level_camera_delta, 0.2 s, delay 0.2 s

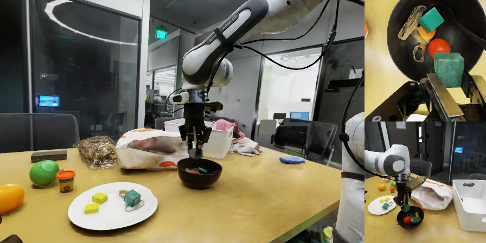R 57 190 638, 7 99 -9, 71 -11 -70, 35. Camera 320, 1 13 99, 100 -7 0

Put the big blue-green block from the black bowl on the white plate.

R503491491499495500465
